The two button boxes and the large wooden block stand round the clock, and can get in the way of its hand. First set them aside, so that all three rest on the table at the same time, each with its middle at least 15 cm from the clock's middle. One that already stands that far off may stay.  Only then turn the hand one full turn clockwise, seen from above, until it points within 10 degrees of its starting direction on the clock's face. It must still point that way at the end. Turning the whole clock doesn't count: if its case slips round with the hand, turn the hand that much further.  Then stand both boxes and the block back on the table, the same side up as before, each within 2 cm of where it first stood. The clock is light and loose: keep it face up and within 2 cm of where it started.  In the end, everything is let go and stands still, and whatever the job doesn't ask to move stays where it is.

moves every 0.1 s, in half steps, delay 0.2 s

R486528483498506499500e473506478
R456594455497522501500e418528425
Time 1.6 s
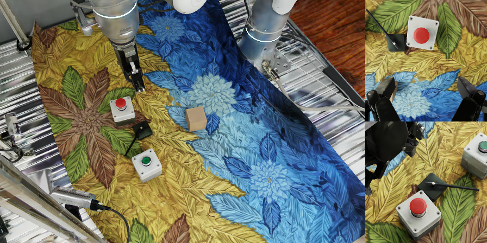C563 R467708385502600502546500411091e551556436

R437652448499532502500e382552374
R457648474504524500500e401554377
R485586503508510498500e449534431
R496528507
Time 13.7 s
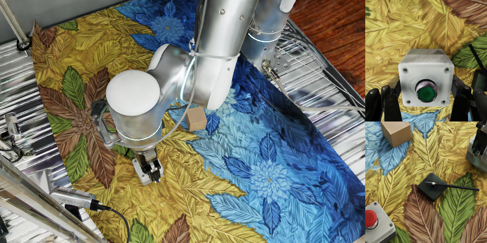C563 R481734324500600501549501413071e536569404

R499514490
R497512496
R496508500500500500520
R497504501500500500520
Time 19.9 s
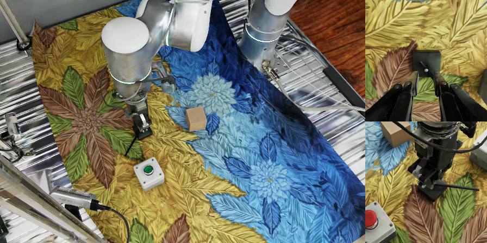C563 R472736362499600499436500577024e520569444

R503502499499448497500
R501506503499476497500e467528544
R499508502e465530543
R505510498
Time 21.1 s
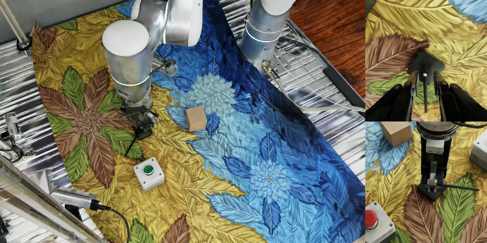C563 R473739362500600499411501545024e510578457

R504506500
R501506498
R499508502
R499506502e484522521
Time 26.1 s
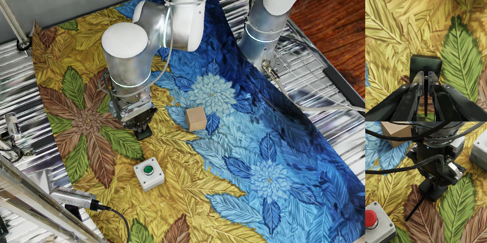C563 R472741362499600499592501540006e515573446

R504506509504600500494
R504506509504600500494
R504506509503600499493
R506506510502600501493
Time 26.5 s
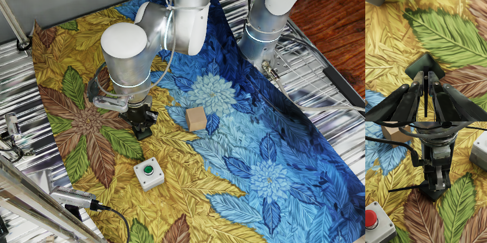C563 R472741362500600500592500461007e519570439

R506506510503598499493e528486456
R506506510503598499493
R504506509504600500493
R504506509504600500493
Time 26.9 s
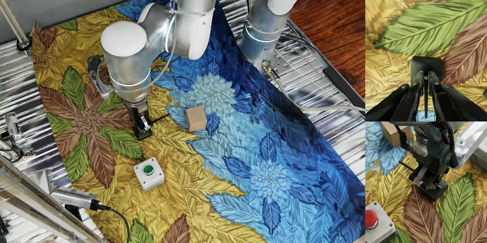C563 R472741362500600499536499407007e524567432

R504506509503600499493
R504506509503598499493
R504504509503600499493
R505504507503600499493
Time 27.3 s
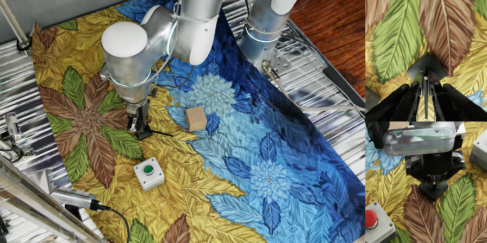C563 R472741362501600499459499409007e529566425

R505506507503600499493
R505506507503600499493
R505504507503600499493
R505504507503600499493
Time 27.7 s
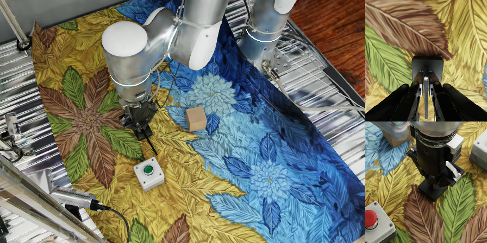C563 R472741362501600498406500467006e533565419

R503504506503600499493
R502504508503576499493e533502452
R503504506504552500493e533502452
R502504508504528500493
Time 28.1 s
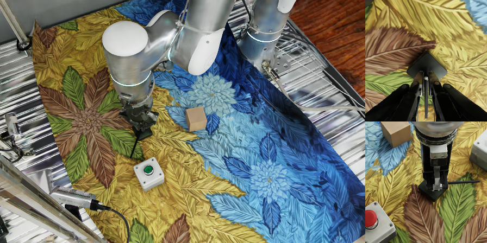C563 R472741362501600497407502537006e537565413

R503504506
R505504507
R505504507
R505504507
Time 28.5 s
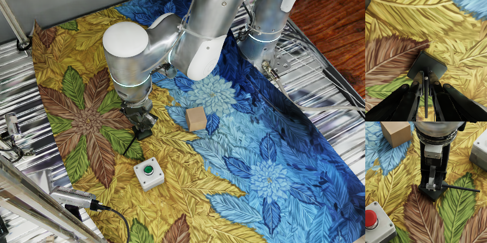C563 R472741362500600498412501548006e540565409

R505504507
R506506506
R506504506
R506504506
R506504506
R506504506
R506504506
R506504506
R506502506503498499540
R506500506503498499540
R506498506503500499540
R500494500500500500540e523498478
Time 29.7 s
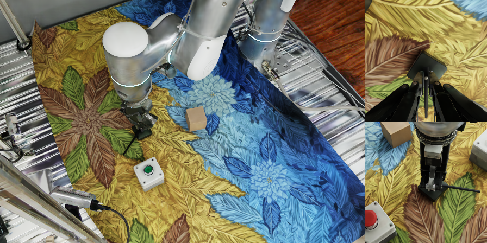C563 R473742363501600499412501548019e541565408

R498482495499498502540e534494480
R491468495501500503540
R492466493499500502535
R492478493499470502522
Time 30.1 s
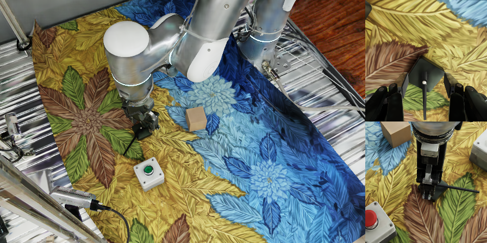C563 R474740364501600500412501548069e544564406

R497490494499442502510e507496504
R502496496498436499500e500498504
R499496497500436500500
R497496496500466500500
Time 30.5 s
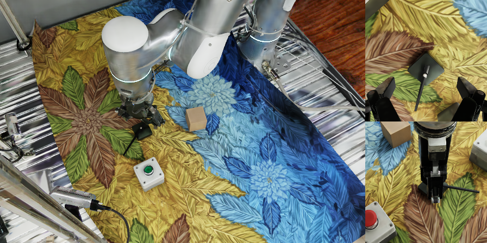C563 R473737364501600499401501515091e545563408

R499496493499494502500
R500498496
R502498496
R502498496
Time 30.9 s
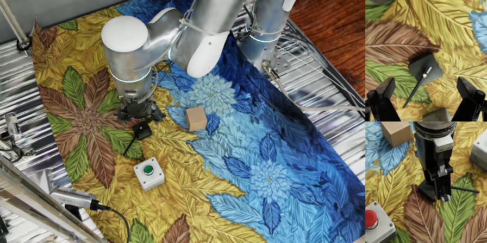C563 R473737364500600500400500501091e544563409

R498496495
R500498496
R500498496
hold
hold
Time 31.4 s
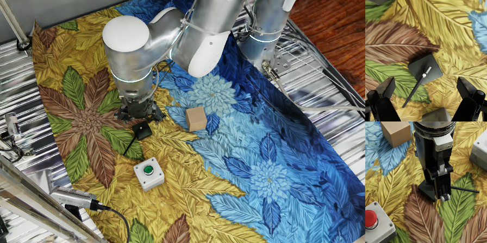C563 R473737363500600500400500500091e545563409

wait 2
R493498508500498500500e497500505
R481494531500492500500e495496513
R465486563500486500500e495492527
R454482596501486498500e495488538
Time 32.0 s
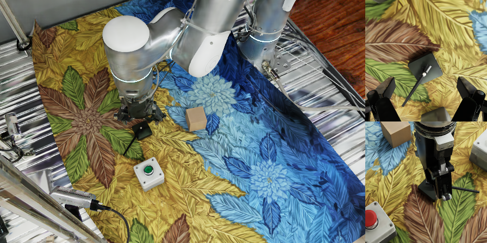C563 R472736364500600499400500495091e544562411

R449480618501486498500e495486547
R450478625500484500500e498486549
R459478626500484500500e501486548
R471482616500488500500e503488545
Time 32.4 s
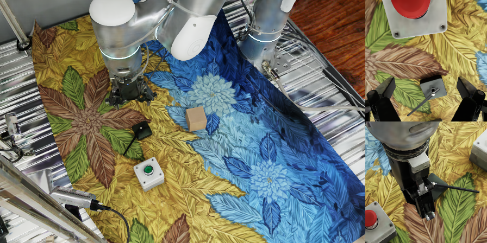C563 R463733383501600500402500479091e544560418

R480486594500492500500e503490536
R491492563501496498500e504494523
R497498530e501498510
R499500511
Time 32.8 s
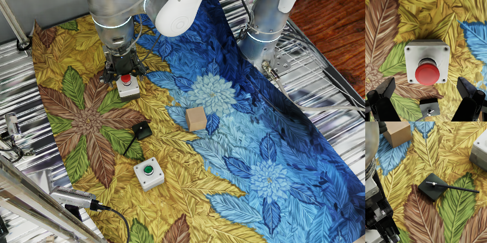C563 R459730400501600500405501470091e544559424

R500500504
hold
R500500504
R501500503
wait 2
R502512501
R500524500
R504532502
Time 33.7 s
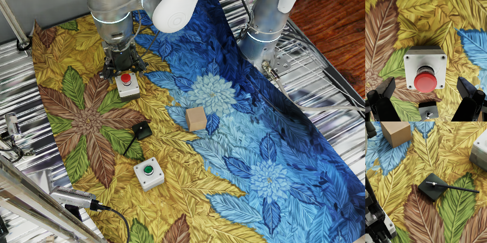C563 R458730401501600500404500471091e543559424

R505532503
R504528502
R503526504
R503522504
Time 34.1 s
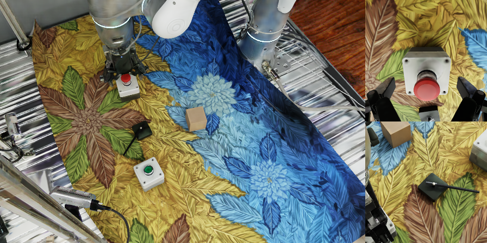C563 R458735401501600500404501471091e541560422

R502518501
R502516501500500500492
R502516501500500500492
R502510501500500500460
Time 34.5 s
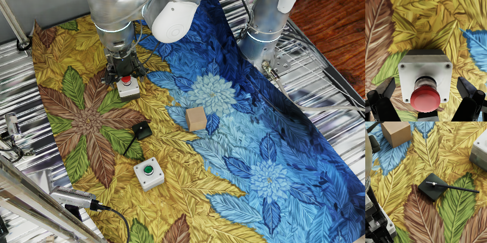C563 R458738401501600500404501471090e539562420

R502504501500500500460
R502500501500500500460
R502502501500500500460
R502496501500500500460
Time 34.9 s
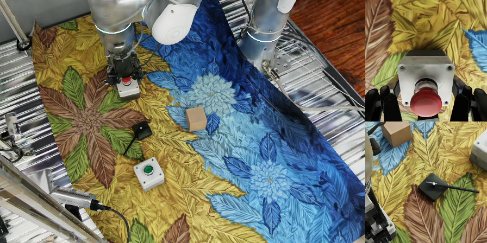C563 R458739402501600500404501470072e538562419

R502490501500500500460
R499482493
R497476485
R496476482
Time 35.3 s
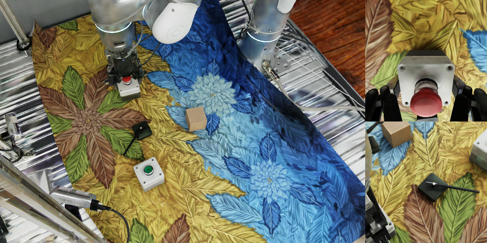C563 R459737402501600500404501471072e539561420

R494484485
R497492494
hold
hold
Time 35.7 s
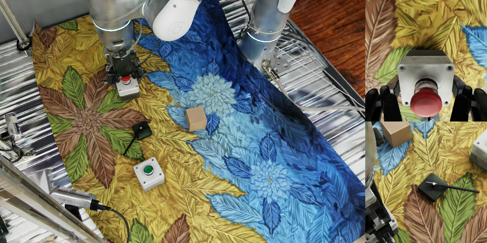C563 R459734400501600500404501470072e541560421

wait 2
R493500455e494506481
R487500374e488518450
R485500344e485524439
R491500392499492502490e492516461
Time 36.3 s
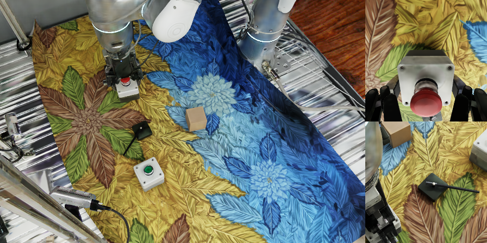C563 R458734392501600500403501474072e540561419

R498502462
R500504500
R501504503
R501504503
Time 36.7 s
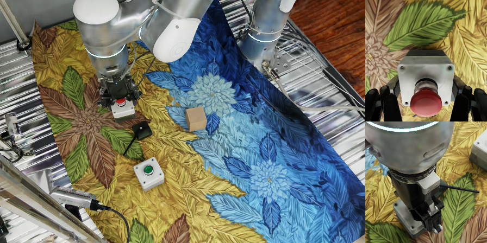C563 R457734378501600500405500470072e539563413

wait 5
R499508497
R498516495
R499520493
R501516494
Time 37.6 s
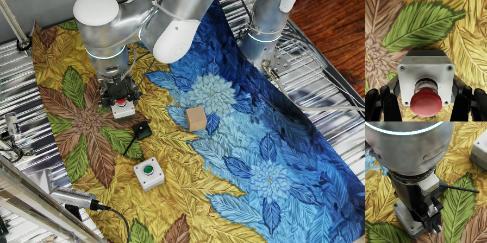C563 R456736378501600500404501471072e538564412

R501512494
R500510496
R500504496500498500519
R499500497500498500519
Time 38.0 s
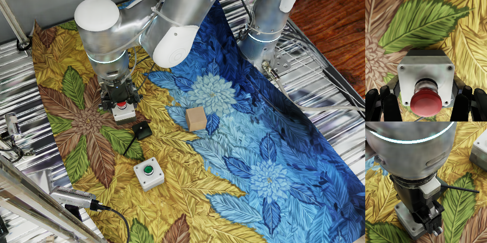C563 R456738377501600500404501471072e537565410

R499486497500498500519
R501474498500500500512
R497472496
R497470494
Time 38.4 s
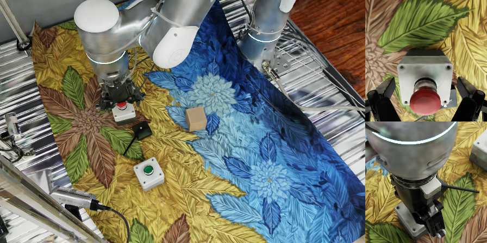C563 R457736378501600500404501471091e538565411

R500468496
R498476495
R497488494
R500496496
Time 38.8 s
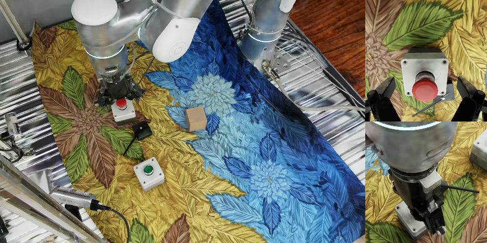C563 R456732378501600500404501471091e540563413

R502498496
R502498496
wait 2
R518496425500490500500e502506483
R576492270500474500500e509520441
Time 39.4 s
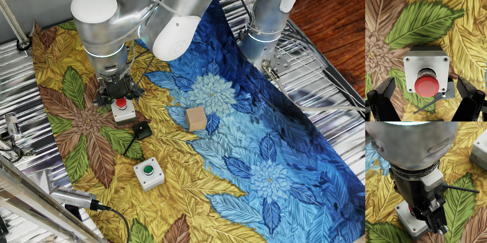C563 R456732377501600500404501470091e541563412

R569494290498474499500e508518447
R628490228496462500500e516524433
R630492275500474500500e516524438
R605494334496476498500e512516457
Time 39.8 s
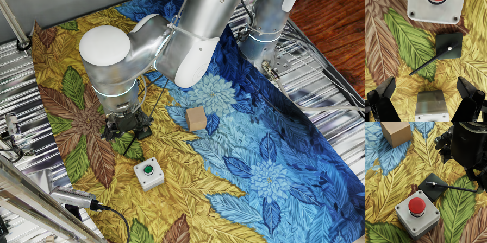C563 R468730343500600502408501460091e542565405

R544500440496490498500
R497506501
R494506506
R498504504
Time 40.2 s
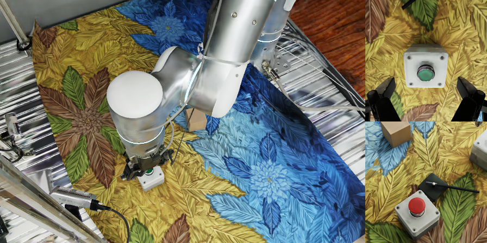C563 R482728321501600500413500450091e544568400

R498504504
R499504502
hold
hold
hold
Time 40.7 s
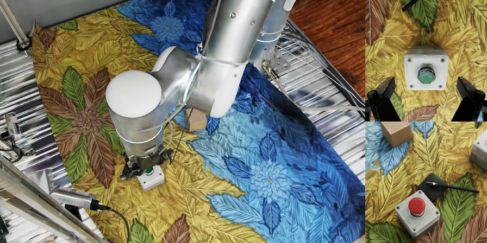C563 R482729321501600500413501450091e543568399

hold
R500510500
R500522500
R503528504
R502528505
R503524504
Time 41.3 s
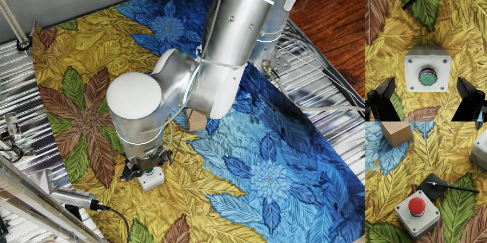C563 R481732321501600499413500450091e543569398

R501520503
R502516501
R502514501500500500494
R502514501500500500494
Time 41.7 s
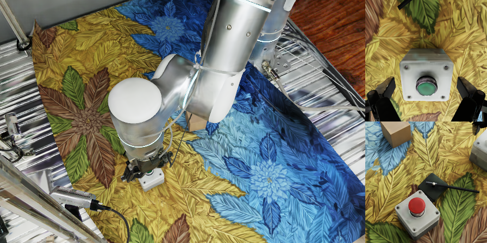C563 R481736321501600499413500450091e542570396

R502508501501500498460
R502502501501500498460
R499498497500500500460
R501498498500500500460
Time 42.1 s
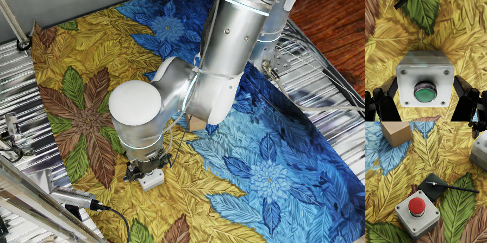C563 R481738322501600500413501451074e541571395

R501492498500500500460
R501486498500500500460
R499478502
R496470507
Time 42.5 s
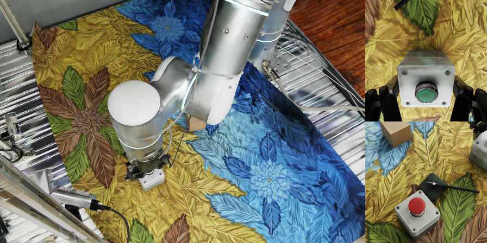C563 R482737322502600500413502451074e541571396

R494472511
R494482506
R497492501
hold
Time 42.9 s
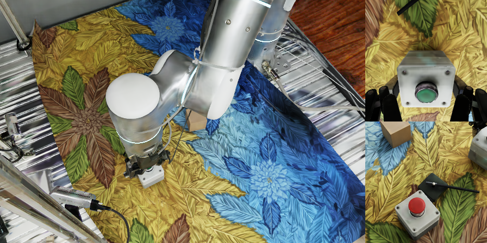C563 R481733324501600500413501451074e542569398

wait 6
R497506510
R494512519
R495518527
R494520528502502501490
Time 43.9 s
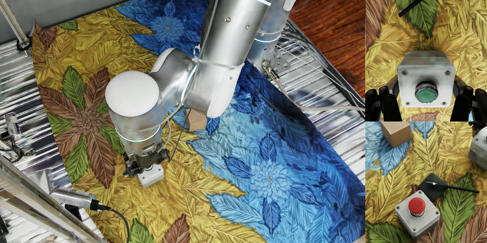C563 R480734325501600500413501450074e542569399

R496514520
R499512511
R499512502
R499510502500502500517
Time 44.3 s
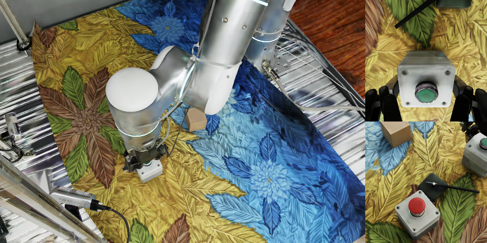C563 R480736328501600500413501451074e542569399

R501506503500502500517
R499490502500500500517
R500478500500500500512
R499468497
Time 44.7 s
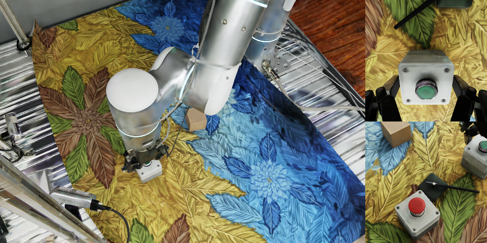C563 R480736329501600500413501451091e542569399

R497466496
R497466496
R497476496
R497474496
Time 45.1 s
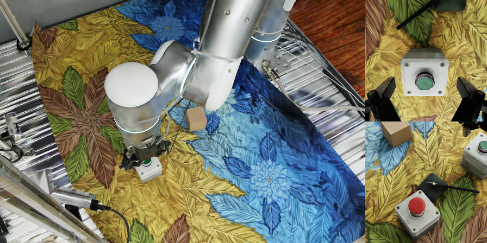C563 R480730329501600501413501451091e543567402

R501472498
R499468497
R498466495
R498466495
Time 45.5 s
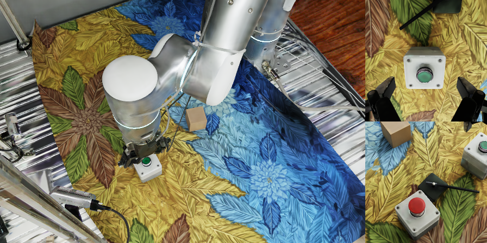C563 R480725329501600500413501451091e545565405

R498472495
R498484495
R499496497
hold
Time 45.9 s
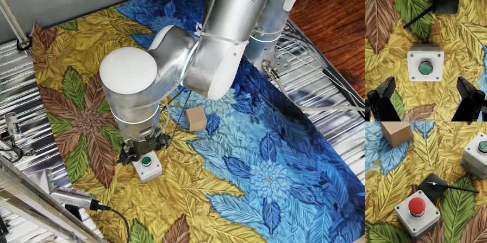C563 R479720329501600500413501451091e546563407

hold
hold
hold
hold
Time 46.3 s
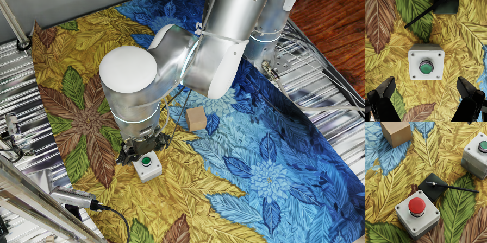C563 R479720329501600500413500451091e546563407

hold
hold
hold
hold
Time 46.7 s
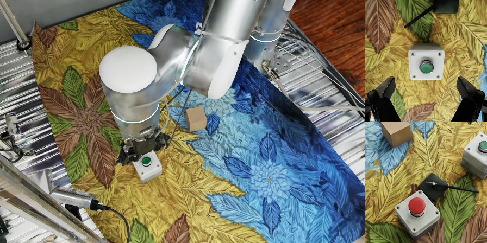C563 R479720328501600500413500451091e546563407

hold
hold
hold
hold
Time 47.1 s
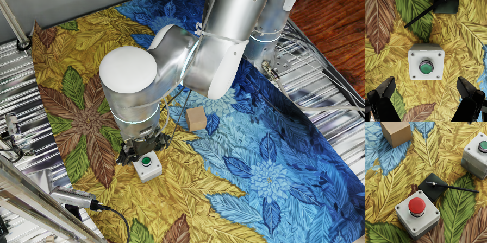C563 R479720328501600500413501451091e546563407

done
